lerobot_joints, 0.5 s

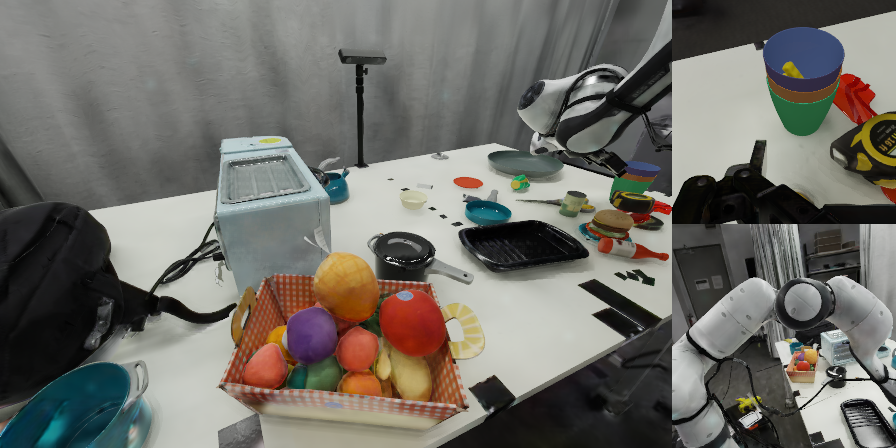R joints -15 58 -18 -82 -46 119 -47, 491 -491 118, -48 -68 -56, -80 60 -3, 88. Camera 398 525 403, 67 -52 -53, -63 -78 -3
{"j1.pos": -15.2, "j2.pos": 58.1, "j3.pos": -18.4, "j4.pos": -82.2, "j5.pos": -46.3, "j6.pos": 119.0, "j7.pos": -47.4, "grip.pos": 100}

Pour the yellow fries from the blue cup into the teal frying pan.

{"j1.pos": -17.3, "j2.pos": 58.9, "j3.pos": -18.8, "j4.pos": -81.5, "j5.pos": -46.9, "j6.pos": 120.7, "j7.pos": -50.4, "grip.pos": 100}
